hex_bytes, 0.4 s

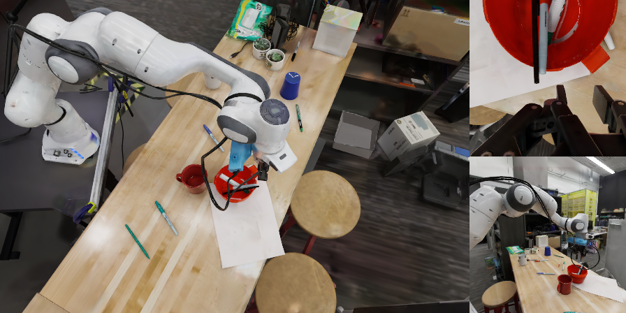R 93 897 408, 0 100 1, 11 -1 99, 34. Camera 1023, 0 89 46, 100 -1 0

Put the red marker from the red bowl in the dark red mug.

8027FA7FB8008008009D3
